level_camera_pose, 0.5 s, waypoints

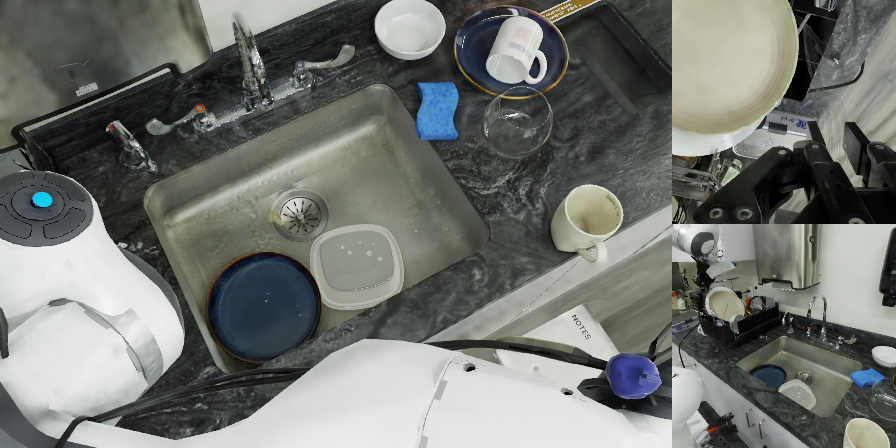R -370 656 85, -50 83 -24, 62 15 -77, 23. Camera 999, 0 92 38, 100 0 0
R408664271450583476562515423023

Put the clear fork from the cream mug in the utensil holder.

R405665270451584476561513422000
